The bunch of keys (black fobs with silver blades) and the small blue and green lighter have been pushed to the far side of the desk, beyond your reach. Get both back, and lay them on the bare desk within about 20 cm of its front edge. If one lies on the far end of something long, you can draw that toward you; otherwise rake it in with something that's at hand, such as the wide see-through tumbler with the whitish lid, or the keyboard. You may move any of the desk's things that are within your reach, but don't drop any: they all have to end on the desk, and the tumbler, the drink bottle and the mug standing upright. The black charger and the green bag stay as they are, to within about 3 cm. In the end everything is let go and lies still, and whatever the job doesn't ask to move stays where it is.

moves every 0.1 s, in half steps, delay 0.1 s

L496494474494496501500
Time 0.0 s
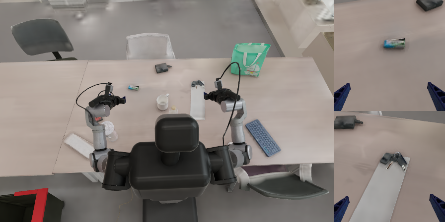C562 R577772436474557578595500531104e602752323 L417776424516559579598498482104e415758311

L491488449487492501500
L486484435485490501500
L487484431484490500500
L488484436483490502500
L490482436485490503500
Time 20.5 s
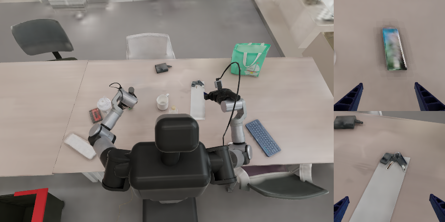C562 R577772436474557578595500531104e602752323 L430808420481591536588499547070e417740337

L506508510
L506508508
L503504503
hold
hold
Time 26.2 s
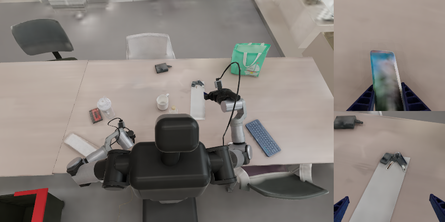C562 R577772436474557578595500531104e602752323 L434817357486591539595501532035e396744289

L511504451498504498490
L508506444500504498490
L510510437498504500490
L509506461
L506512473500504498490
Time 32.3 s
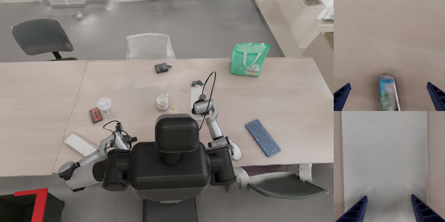C562 R563825415502594535600500495057e580759333 L433807352489591539596500528102e391737284

R498512500
R496512499
R498516500
R498514498
R497512495
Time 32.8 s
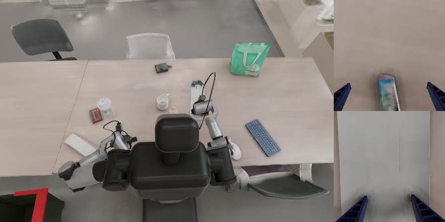C562 R563827416502594535600500495057e579759333 L433807352489591539596500528102e391737284

R497512493
R497512493
R497512493
R498512491
R498512491
R498512491
R498512491
R497510487
R496508481
R494506464
R491506449
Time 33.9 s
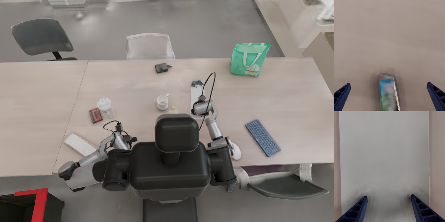C562 R563826413502593536600500495057e580761328 L433807352489591539596500528102e391737284

R490508434
R488508426
R487508419
R486506417
R490506444
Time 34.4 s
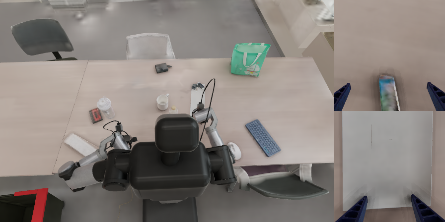C562 R561826398502593536600500495057e583764318 L433807352489591539596500528102e391737284

R490506446
R489506432e517504453
R490508446e516502467
R492508445
R492506437
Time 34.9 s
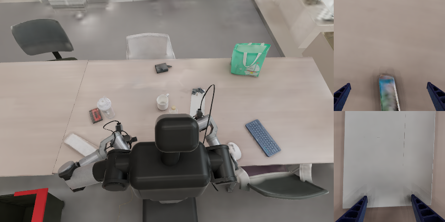C562 R558826386502593536600500495057e585766308 L433807352489591539596500528102e391737284

R494506445
R495506452
R496506454
R496508456
R496508464
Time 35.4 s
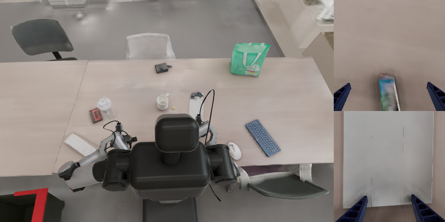C562 R557826376502593536600500495057e586766299 L433807352489591539596500528102e391737284

R497506475
R499506475
R499506475
R499506475e510496492
R497506475e512496492
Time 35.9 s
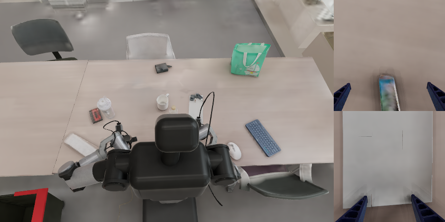C562 R556826372502593536600500495057e587766296 L433807352489591539596500528102e391737284

R497506475
R497506479
R500506484
R501506488
R500506490
